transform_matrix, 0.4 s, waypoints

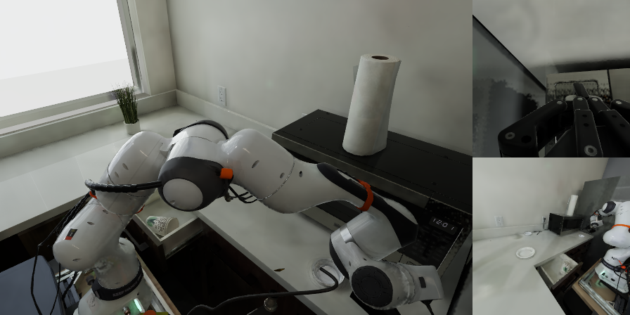R 575 -561 75, 78 -12 -61, 15 99 -1, 0. Camera -76 -587 751, 56 64 -53, 75 -66 0
matrix: -0.608 0.152 0.780 0.575 0.089 0.988 -0.123 -0.561 -0.789 -0.005 -0.614 0.075; gripper: 0.000

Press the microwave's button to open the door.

matrix: -0.610 0.162 0.776 0.614 0.100 0.987 -0.128 -0.567 -0.786 0.000 -0.618 0.059
